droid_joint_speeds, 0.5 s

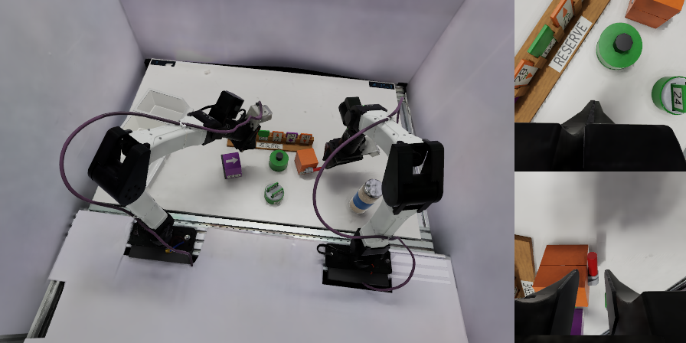R joints 12 100 71 -61 -1 84, 296 -207 77, 0 0 -100, -95 -30 0, 27. L joints -31 89 59 -17 21 14, 308 54 120, 34 -64 -69, -82 -56 11, 0. Camera -198 5 891, 47 3 -88, 11 -99 2

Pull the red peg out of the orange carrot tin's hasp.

[0.00, 0.00, 0.00, 0.00, 0.00, 0.00, 0.69, -0.46, 0.42, 0.25, 0.57, -0.07, 0.00, 1.00]
